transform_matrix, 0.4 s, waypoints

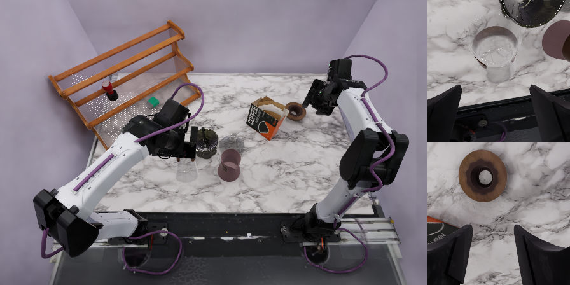R 444 -358 143, 55 -11 -83, -41 -90 -16, 56. L 229 151 173, 40 -16 -90, -13 -98 11, 89. Camera -112 44 852, 49 -1 -87, -1 -100 0
right matrix: 0.724 -0.412 0.553 0.444 -0.427 -0.898 -0.109 -0.358 0.541 -0.158 -0.826 0.143; gripper: 0.056
left matrix: 0.908 -0.132 0.398 0.229 -0.074 -0.985 -0.156 0.151 0.413 0.112 -0.904 0.173; gripper: 0.089

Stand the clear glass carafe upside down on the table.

left matrix: 0.905 -0.129 0.405 0.246 -0.071 -0.985 -0.156 0.144 0.419 0.112 -0.901 0.135
